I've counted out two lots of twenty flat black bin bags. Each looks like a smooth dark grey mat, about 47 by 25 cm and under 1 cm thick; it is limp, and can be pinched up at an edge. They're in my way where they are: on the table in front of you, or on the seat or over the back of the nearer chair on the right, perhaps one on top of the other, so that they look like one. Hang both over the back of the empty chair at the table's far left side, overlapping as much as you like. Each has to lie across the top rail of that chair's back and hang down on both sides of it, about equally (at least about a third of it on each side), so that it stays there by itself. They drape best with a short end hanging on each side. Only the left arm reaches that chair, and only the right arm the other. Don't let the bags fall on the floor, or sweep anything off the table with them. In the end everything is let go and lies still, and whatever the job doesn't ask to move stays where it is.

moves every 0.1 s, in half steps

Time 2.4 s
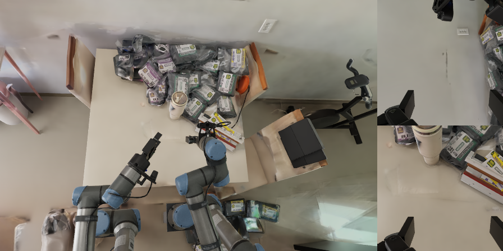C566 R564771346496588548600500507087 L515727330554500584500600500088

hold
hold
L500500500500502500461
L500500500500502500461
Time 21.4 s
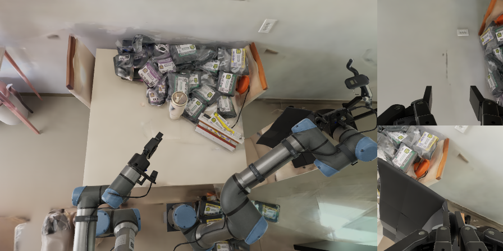C566 R688708358505568573585458533009 L515727330554500584500600500048

R331510482483460521492
R327508474485460523492
R322502466487460525492
R322496458489462527492
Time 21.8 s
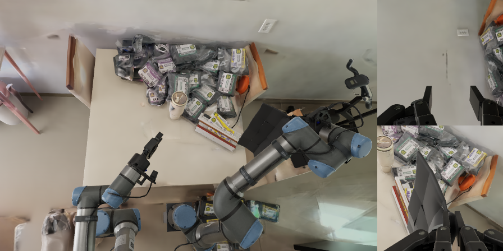C566 R656709353477574564578475557009 L515727330554500584500600500048

R326490452489462527492
R335486445491466526492
R345482445493468524492
R359480444495472522492
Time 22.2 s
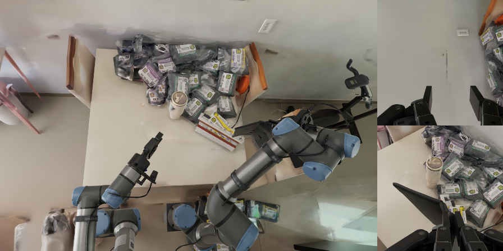C566 R626706343453571552567490574009 L515727330554500584500600500048

R376480448497476520492
R396480451497480518492
R414482460497484516492
R439486471499488512492
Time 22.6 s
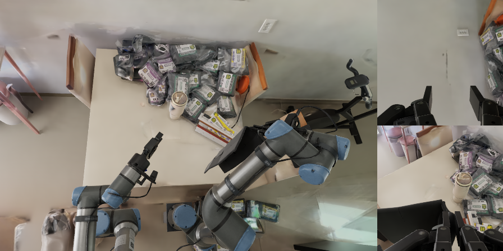C566 R607702334439566544558499582009 L515727330554500584500600500048

R461492482500494508492
R484498491
R496500498
hold
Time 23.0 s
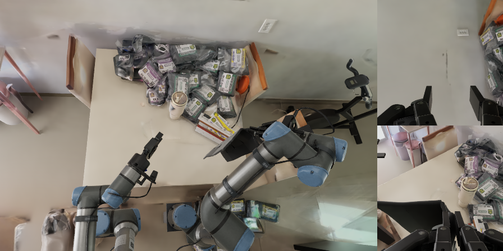C566 R604702332437564543556500583009 L515727330554500584500600500048

hold
hold
hold
hold
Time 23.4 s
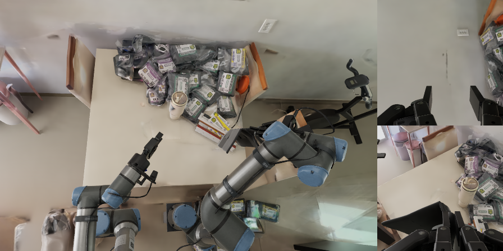C566 R604702332437564543556500583009 L515727330554500584500600500048

R496502506498498500492
R483508519498492498492
R462514538496484496492
R440522555494476492492
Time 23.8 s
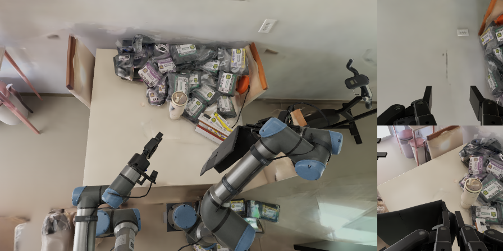C566 R599703337435566538550500586009 L515727330554500584500600500048

R419526568494468490492
R399532579493464488492
R378534584493460488492
R360538582493458486492
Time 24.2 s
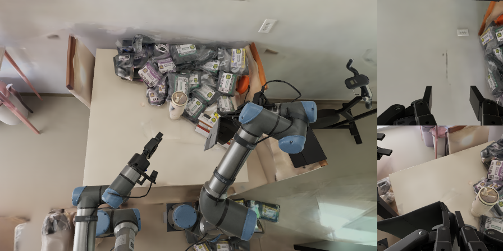C566 R580709351433572519529501596009 L515727330554500584500600500048

R341540577495454484492
R329540568497454484492
R320540556497454484492
R318538540499458484492
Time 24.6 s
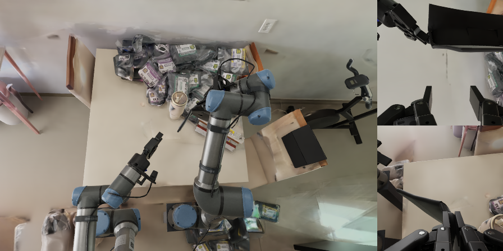C566 R548716363438579499500502600009 L515727330554500584500600500048

R321534526501460484492
R330530514503464488492
R348526503504468490492
R372522496504474492492
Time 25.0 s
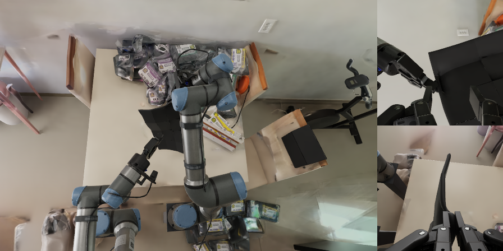C566 R518721365446583487478500597009 L515727330554500584500600500048

R404518492504480492492
R442512495502488496492
R476506497
R494502500
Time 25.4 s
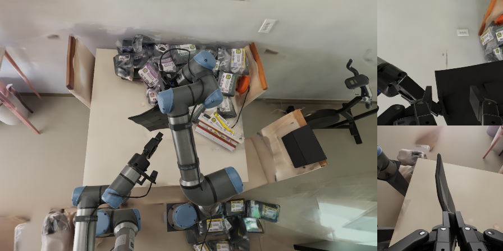C566 R508723364449585484471500596009 L515727330554500584500600500048

hold
hold
hold
hold
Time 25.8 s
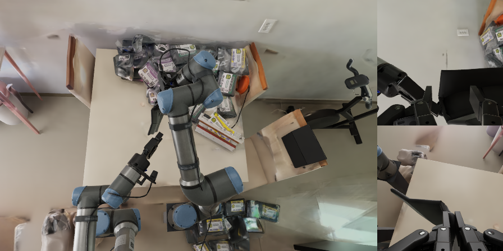C566 R508723364449585484471500596009 L515727330554500584500600500048

hold
hold
hold
hold
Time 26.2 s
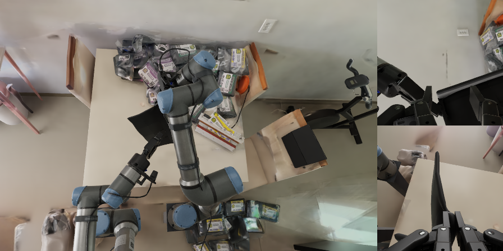C566 R508723364449585484471500596009 L515727330554500584500600500048

hold
hold
hold
hold
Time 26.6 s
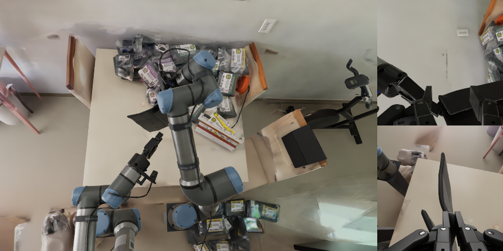C566 R508723364449585484471500596009 L515727330554500584500600500048

hold
hold
hold
hold
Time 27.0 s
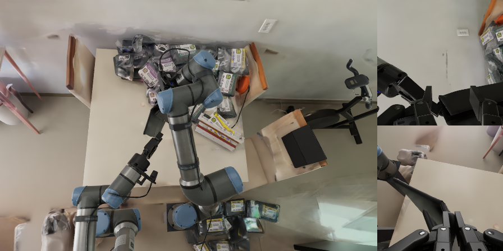C566 R508723364449585484471500596009 L515727330554500584500600500048

hold
hold
hold
hold
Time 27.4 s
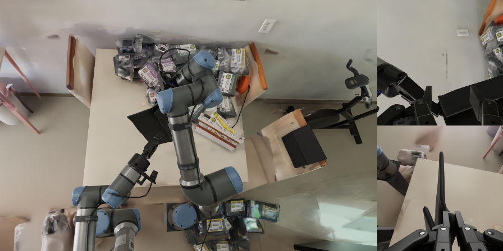C566 R508723364449585484471500596009 L515727330554500584500600500048

hold
hold
hold
hold
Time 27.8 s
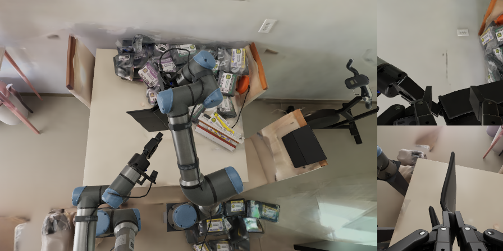C566 R508723364449585484471500596009 L515727330554500584500600500048

hold
hold
hold
hold
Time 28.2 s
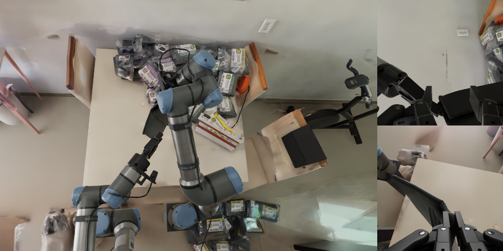C566 R508723364449585484471500596009 L515727330554500584500600500048

hold
hold
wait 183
L494502506502498498500
L475506525504490494500
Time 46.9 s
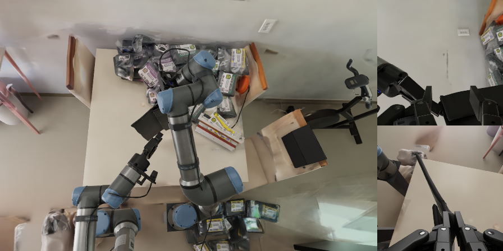C566 R508723364449585484471500596008 L514727331554499584501600501048

L446512550506482490500
L421516570507474484500
L407520572509472482500
L403522564511470479500
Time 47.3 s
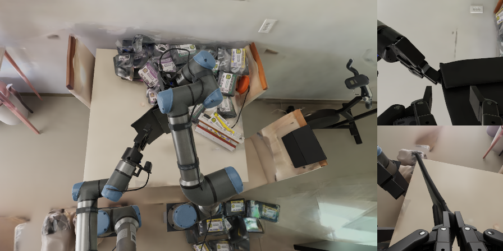C566 R508723364449585484471500596008 L500730342539489591510599507048

L406522550511474481500
L422518538509478484500
L447512522508486490500
L476506509504494496500
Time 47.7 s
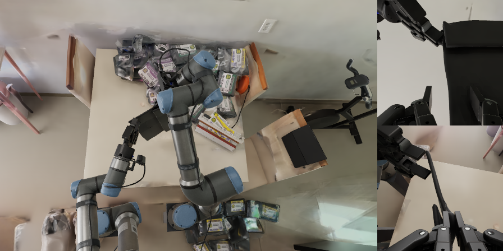C566 R508723364449585484471500596008 L487732348526481595518597515048

L492504502
hold
hold
hold
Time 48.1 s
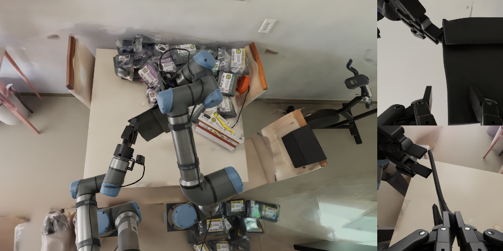C566 R508723364449585484471500596008 L487733348526481595518597515048

hold
hold
hold
hold
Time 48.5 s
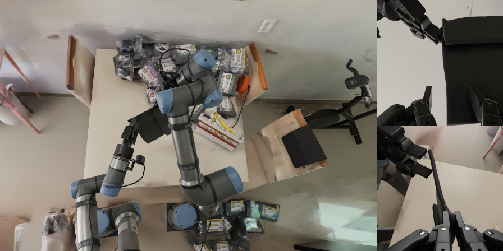C566 R508723364449585484471500596008 L487733348526481595518597515048

hold
hold
hold
hold
